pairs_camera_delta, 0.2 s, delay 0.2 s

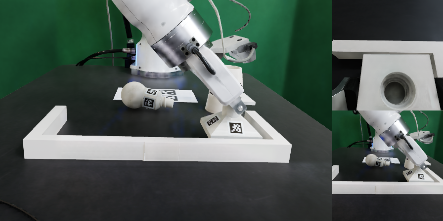R 109 -18 532, 65 71 28, 8 30 -95, 55. Camera 212, 5 -95 -30

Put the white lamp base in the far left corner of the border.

position x=+7 y=+20 z=-1 rotation rx=-0.4 ry=+1.4 rz=-1.0 grip=-41
